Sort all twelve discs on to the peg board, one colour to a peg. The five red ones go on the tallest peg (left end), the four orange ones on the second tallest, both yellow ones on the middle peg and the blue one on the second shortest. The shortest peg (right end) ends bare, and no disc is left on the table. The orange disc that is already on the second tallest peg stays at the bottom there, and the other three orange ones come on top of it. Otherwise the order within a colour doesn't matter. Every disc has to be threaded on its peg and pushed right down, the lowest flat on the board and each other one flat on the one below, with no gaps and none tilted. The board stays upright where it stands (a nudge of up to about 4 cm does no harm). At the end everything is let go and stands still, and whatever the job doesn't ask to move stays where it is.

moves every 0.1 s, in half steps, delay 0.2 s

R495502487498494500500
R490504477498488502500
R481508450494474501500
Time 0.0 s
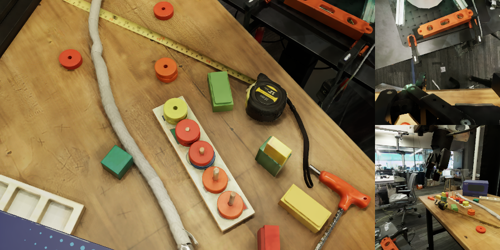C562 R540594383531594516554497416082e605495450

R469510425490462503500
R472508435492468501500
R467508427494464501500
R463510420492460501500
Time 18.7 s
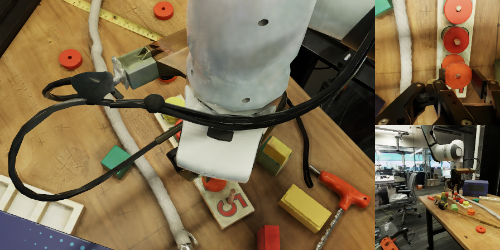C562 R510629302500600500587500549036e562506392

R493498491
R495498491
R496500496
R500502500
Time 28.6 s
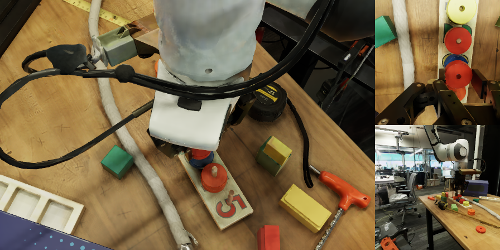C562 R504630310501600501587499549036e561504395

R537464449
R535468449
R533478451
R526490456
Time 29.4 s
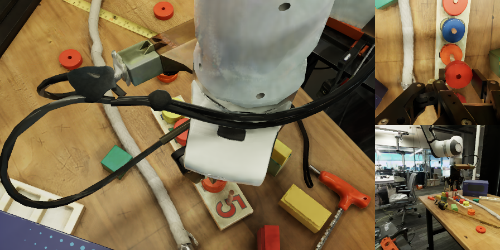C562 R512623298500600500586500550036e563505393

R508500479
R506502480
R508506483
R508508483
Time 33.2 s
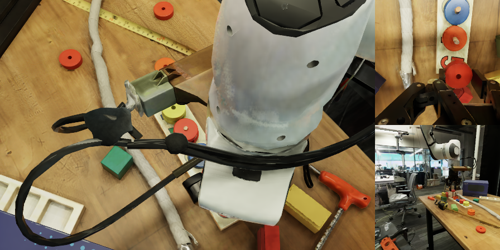C562 R515626292500600501587500549036e562508389

R500504502
R500504502
R500504502
R500504502
R500502504
R500504504
R500506504
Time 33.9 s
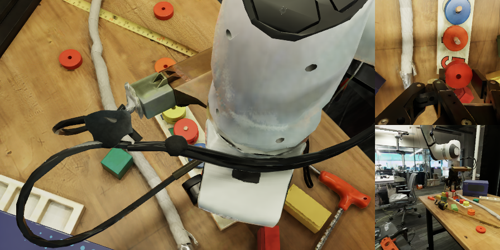C562 R515627292500600500587500549036e562508388

R500510502
R500514502
R500514502
R500516502
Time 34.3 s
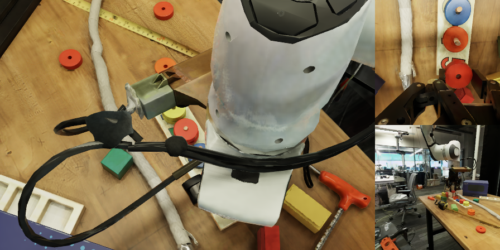C562 R515628292500600500587500549036e562508388

R500516502
R500514502
R500514502
R500516502
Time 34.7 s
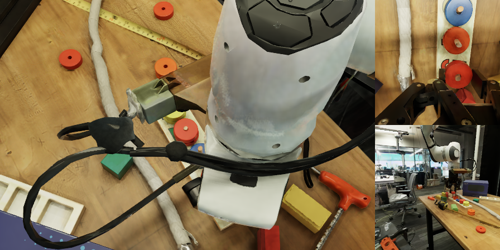C562 R515630292500600500587500549036e561509387

R500512502
R500514502
R500516502
R500514500
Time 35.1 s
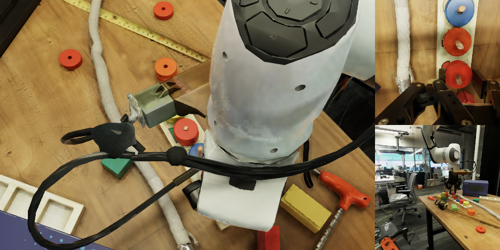C562 R515632292500600500587500549036e561510387

R500514500
R500516502
R500512502
R500514502
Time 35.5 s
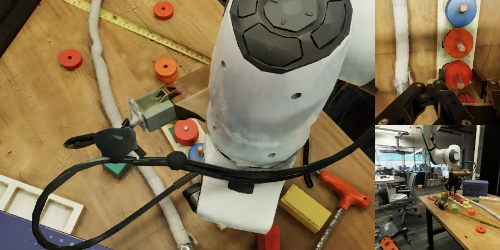C562 R515635292500600500587500549036e560510386

R500516502
R500514502
R500514502
R500516502
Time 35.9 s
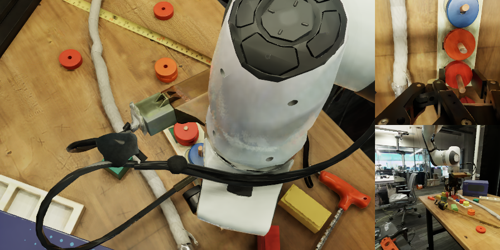C562 R515637292500600500587500549036e560511385

R500512502
R500508500
R500504500
hold
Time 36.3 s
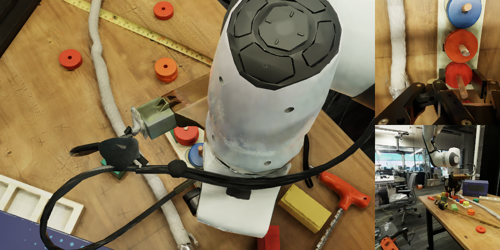C562 R515639293500600500587500550036e559512385

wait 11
R500504500500502500521
R500504500500502500521
R500504502500502500520
R502498500500500500512
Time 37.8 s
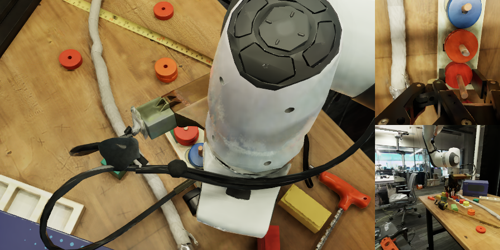C562 R515639293500600500587500549040e559512384

R502494500
R502490500
R502490500
R500490500
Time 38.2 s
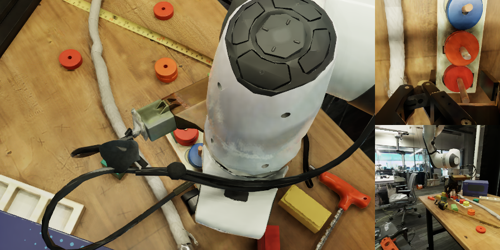C562 R515641293500600500587500549056e559513384

R500490500
R500490500
R500490500
R500490500
R500482502
R502474502
R494460518
R489448533
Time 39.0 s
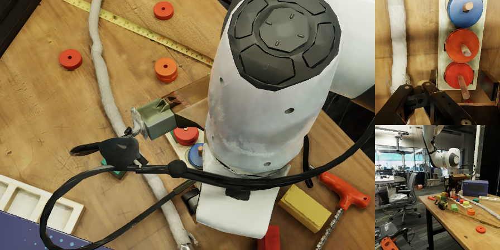C562 R515639292499600499587501549056e559512385

R476458560
R468472583
R465488595502498496500
R464498601503496494500
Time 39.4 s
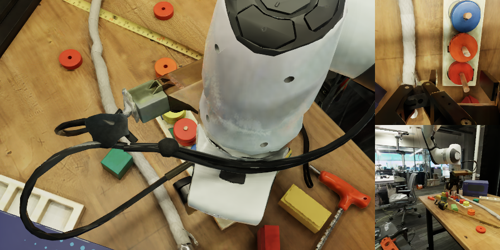C562 R511632294498600499588502548056e560509388

R469502596501496494500
R474502584501496494500
R484502561498496496500
R492504547496496496500
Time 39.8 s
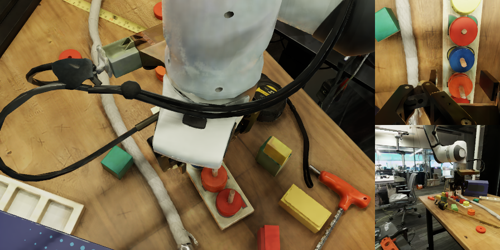C562 R504632308498600501588501547056e560506393

R494508538496494496500
R495510534494494495500
R493510530494496497500
R496510526494496497500
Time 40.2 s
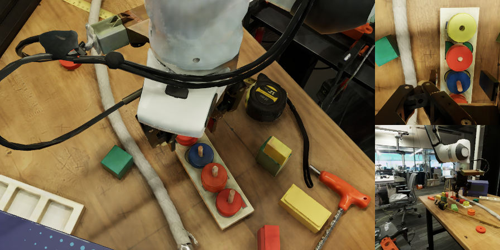C562 R501632315499600502588500548056e560504397

R498506520496496498500
R503510512496496496500
R505514507496496496500
R506518505496496496500
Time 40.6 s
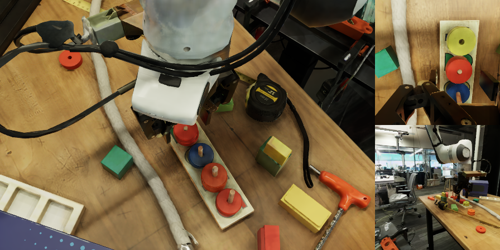C562 R499633318499600502588500548056e560504398

R504520502496496496500
R502518502496496498500
R502516500496496498500
R500514498496496498500
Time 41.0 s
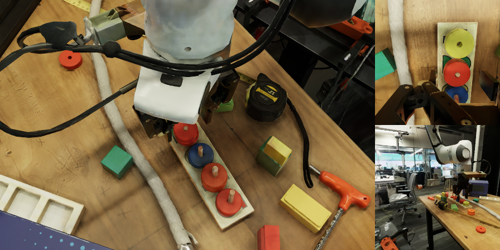C562 R500634319499600502588500548056e560504398

R500512498496498496500
R500512498496498496500
R500510498
R500510498
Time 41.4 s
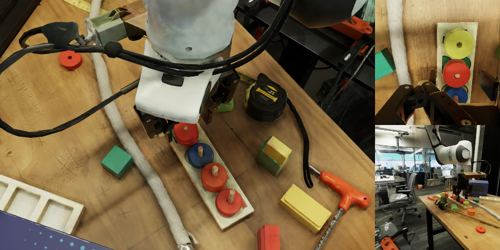C562 R500635319499600501588500548056e560504398

R502506498
R502504496
R502500496
hold
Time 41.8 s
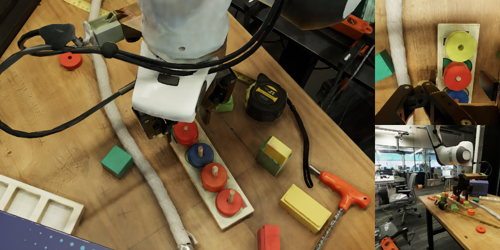C562 R500636320500600500587500549056e559504397

hold
hold
hold
hold
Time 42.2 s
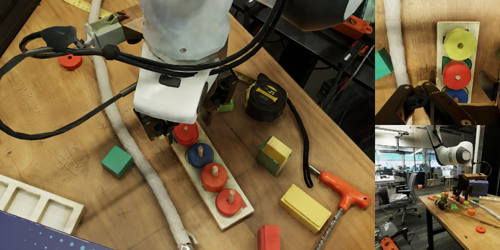C562 R500636319501600500587500549056e559504397

R500498498500500500463
R500498498500500500463
R500498498500500500465
R498498500500500500475
R500498500500500500483
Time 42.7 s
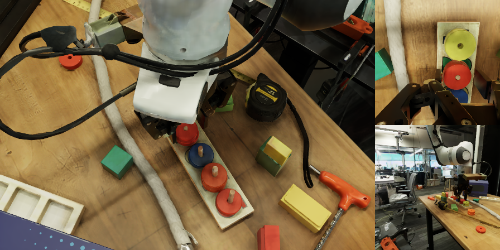C562 R500636319500600500587500549040e559504397

R500500500500500500483
R500500500500500500483
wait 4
R504492504
R505486507
R505476507
R505468507
R504462504
R504460504
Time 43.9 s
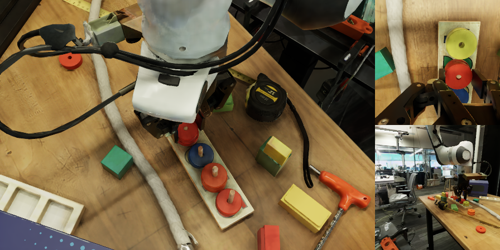C562 R500635319500600499587500549036e559504398

R510464497
R517470490
R533470467
R545468448
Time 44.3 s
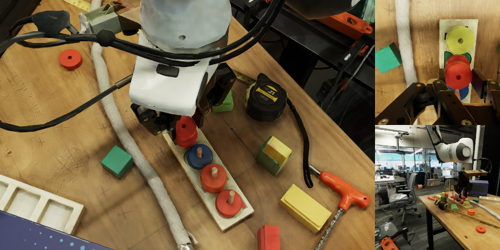C562 R499631317499600498587502549036e560503399

R540472456
R543474448506502499490
R541476446506504499490
R540478441506504499490
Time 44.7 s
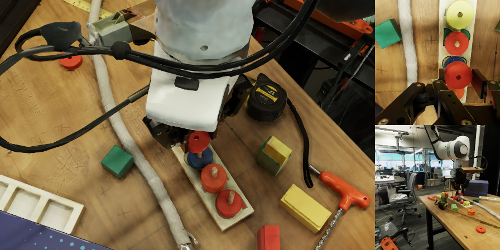C562 R504627310500600497586502551036e562503398

R531486453506504501490
R526496458508504501490
R519504466508506501490
R515508469508506501490
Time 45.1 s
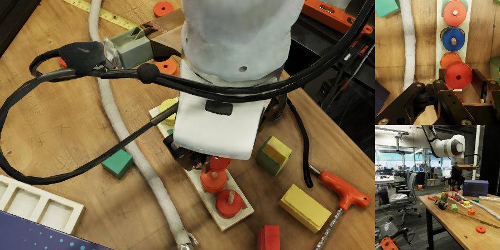C562 R510623302500600497586502551036e563503396

R513508473508504501490
R510508479508504501490
R508506483508504501490
R505504490508504503490
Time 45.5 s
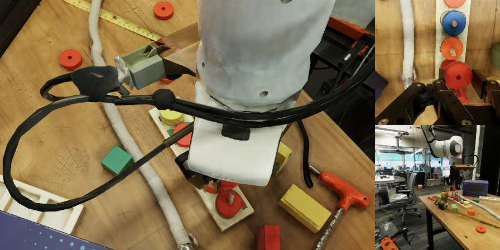C562 R513623296501600496586501551036e563505394

R505508492508504503490
R505510492508504503490
R507514491510504503490
R505514492510504503490
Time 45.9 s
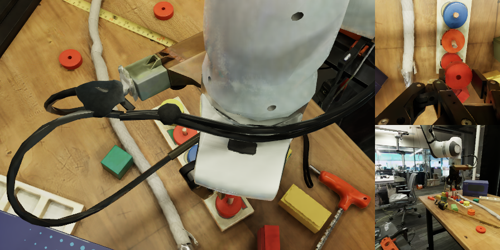C562 R514623294501600496586501551036e562506392

R502512496508504503490
R500508500508504503490
R498504504508504503490
R498504504508504503490
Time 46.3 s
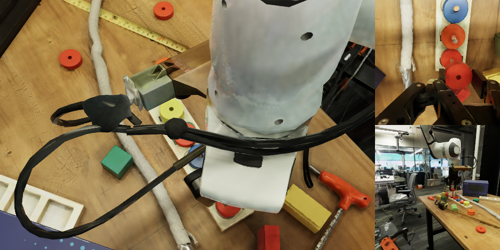C562 R515625292502600497586500551036e562506391

R498504504508504503490
R498504504506502503490
hold
hold
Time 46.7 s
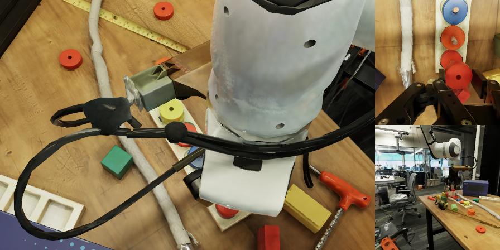C562 R515625292501600499587500550036e562507390

hold
hold
hold
hold
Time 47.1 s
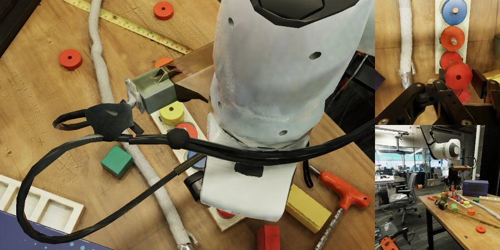C562 R515625293500600500587500550036e562507390

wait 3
R500500498
R500502498500496500490
R500504498
R500504498
R498506498
R498506498
R498506498
R498504498
R498504498
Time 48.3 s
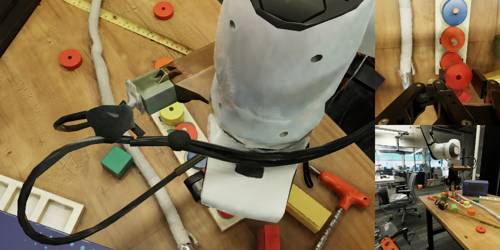C562 R515626293500600500587500550036e562507389

R498504498
R498504498
R498504498
hold
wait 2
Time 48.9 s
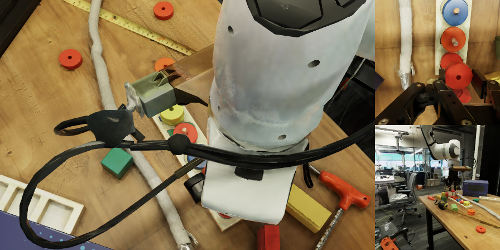C562 R515626293500600501586499551036e562508389

hold
R498502498
hold
R498504498
R498504498
R500508500
R500510500
R500514500
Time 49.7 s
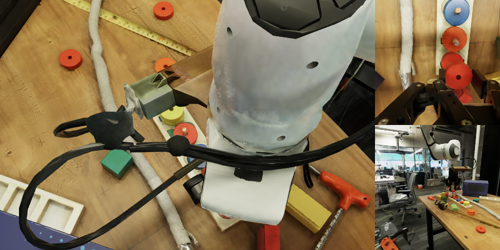C562 R515627292500600500586500551036e561508389

R500518500
R500516502
R500518502
R500518502
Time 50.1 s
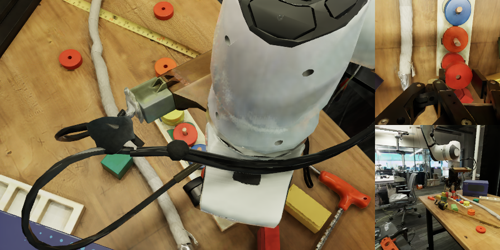C562 R515628292500600500586500551036e561509388

R502516502
R502518504
R502518504
R502518504
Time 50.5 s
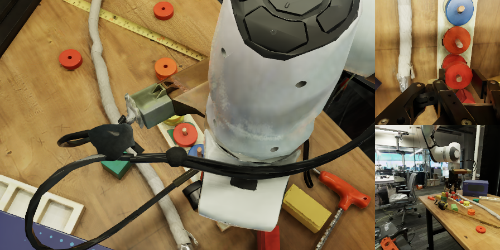C562 R515631292501600500586499551036e560509387

R502518504
R501520506
R501518506
R501518506
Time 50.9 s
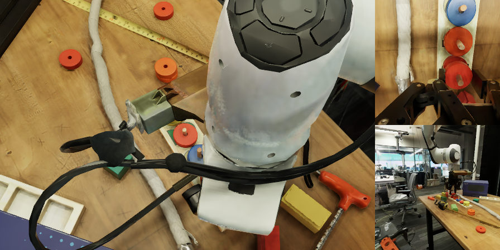C562 R515633292501600500586499551036e560510386

R503518506
R503516506
R503512506
R503508508
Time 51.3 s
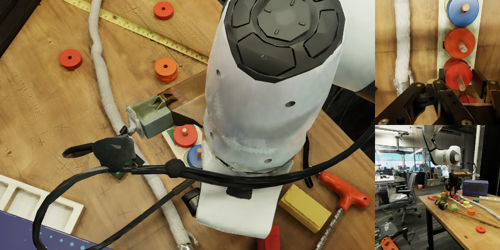C562 R515636292501600500586499551036e559511385

R503504508
R503504508
R503504508
R503504508
R503504508
R503504508
R503504508
R503504508
R503504508500500500521
R503504508500500500521
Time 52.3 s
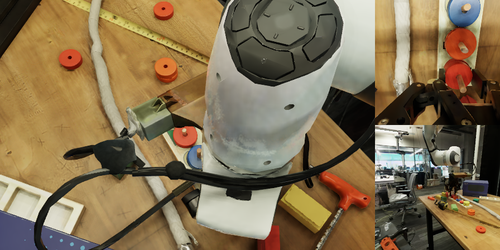C562 R515636291500600500586500551036e559512385

R503504508500500500520
R503500506500500500512
R502496502
R500492500
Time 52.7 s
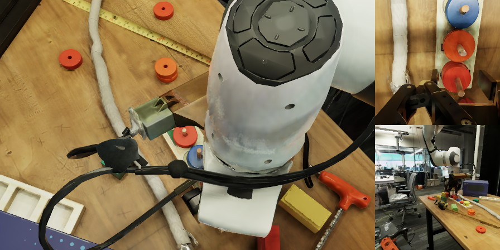C562 R515638292500600500586500551054e559512385

R500492500
R500492500
R500492500
R502494500
R502496502
hold
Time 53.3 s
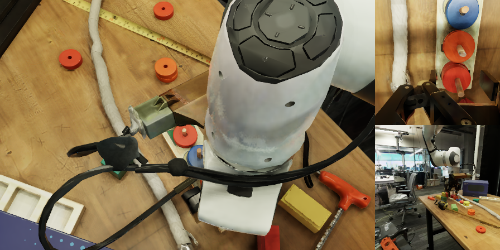C562 R515637292500600500586500551056e559511385

R502490504
R502480504
R489474527
R477470550
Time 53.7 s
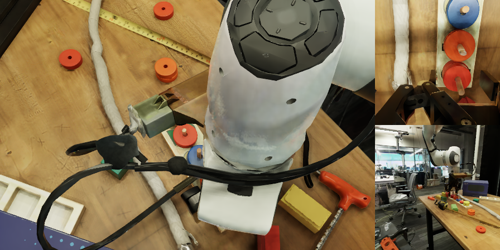C562 R515636292500600499586500551056e559511386

R465478575
R460486589504502498500
R462492587
R464496585
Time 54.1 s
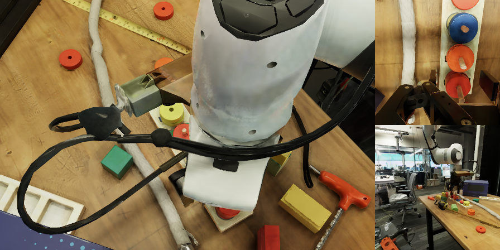C562 R510633298499600499586501551056e559508389

R469498575
R472498566
R479498548
R487508535
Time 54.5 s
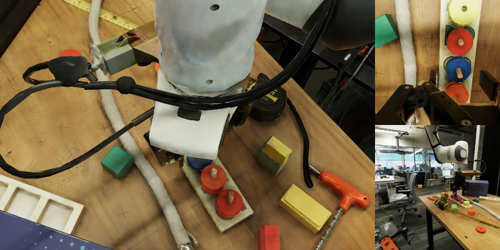C562 R503633310499600502586500550056e559505395

R492514523
R495520516
R495520512
R495516508
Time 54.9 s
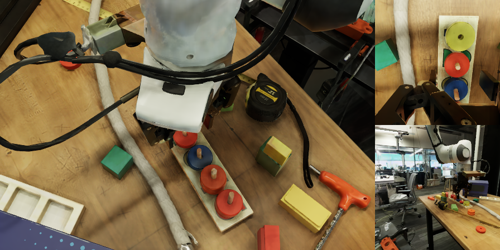C562 R500634317499600502586500551056e559504397

R496516502
R496520498
R499522494
R499524492
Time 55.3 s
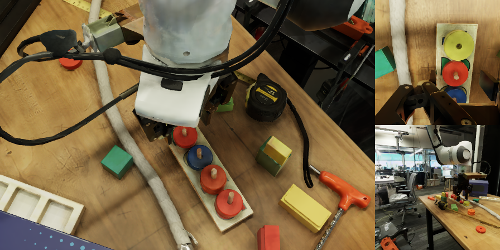C562 R499636319499600502586500551056e558504398

R497520490
R497518490
R495514487
R495514487
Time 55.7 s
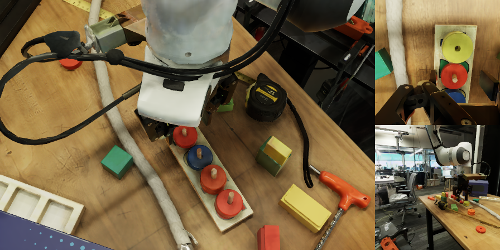C562 R500637320499600502586500551056e558504397

R495512487
R495512487
R495512489
R495508491
R497504492
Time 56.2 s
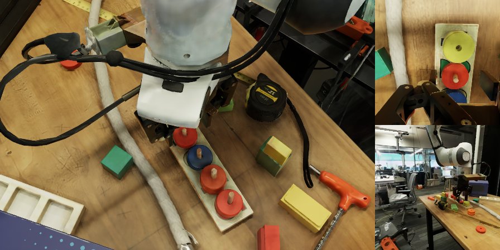C562 R500638319499600501586500551056e558505397

R497500492
R499498494
hold
hold
